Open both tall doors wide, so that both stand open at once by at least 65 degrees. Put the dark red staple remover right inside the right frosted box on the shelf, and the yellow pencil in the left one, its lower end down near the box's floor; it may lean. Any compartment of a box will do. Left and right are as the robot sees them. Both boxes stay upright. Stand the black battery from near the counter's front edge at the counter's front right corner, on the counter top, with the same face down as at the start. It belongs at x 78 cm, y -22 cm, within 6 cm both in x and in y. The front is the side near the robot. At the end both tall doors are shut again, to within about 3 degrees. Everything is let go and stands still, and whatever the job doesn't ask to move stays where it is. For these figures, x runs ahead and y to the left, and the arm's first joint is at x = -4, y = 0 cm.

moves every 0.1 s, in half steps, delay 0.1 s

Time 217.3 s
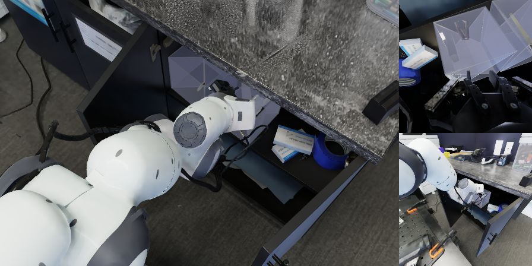C562 R529736403537567564434470569040e458631289

R429430423484482500461e536294539
R414424409469478502476e527258544
R417424407463480506490e517260538
R405404404454486513500
R393392404451490520500
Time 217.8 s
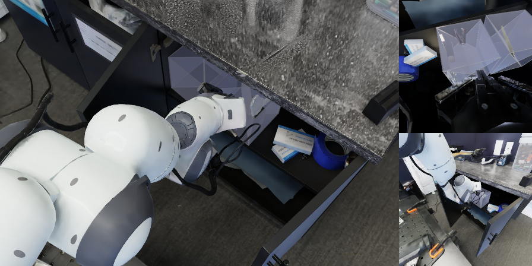C562 R518729397532572561427477565001e460612293

R414414415459494519500
R410404425463504526500
R408398432464512532500
R396392443465520540500
R385378456466524544500
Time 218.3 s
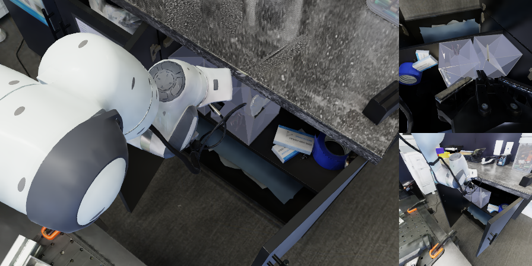C562 R502714393518588544430480569001e456582294

R380372463466526544500
R379374465467526542500
R377384471467528540500
R376394477469528539500
R391420485474524529500
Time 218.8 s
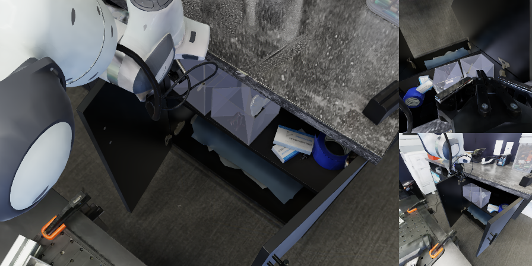C562 R478693395495597525446477581001e449563290

R408442495479520520500
R425458503484518514500
R454476500487516508500
R457484509491512505500
R455490519494510501500
